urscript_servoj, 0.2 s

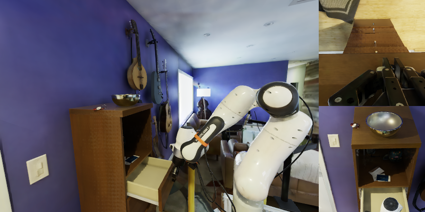R joints -5 -27 -9 -170 0 157 -16, 364 -71 150, 24 2 -97, -6 100 1, 12. Camera 113 620 695, 43 -89 -12, -90 -43 -4
servoj([-0.0867, -0.4691, -0.1643, -2.9753, -0.0023, 2.7374, -0.2799])
rq_move(219)

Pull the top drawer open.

servoj([-0.1058, -0.5091, -0.1544, -3.0080, -0.0234, 2.7349, -0.2646])
rq_move(245)
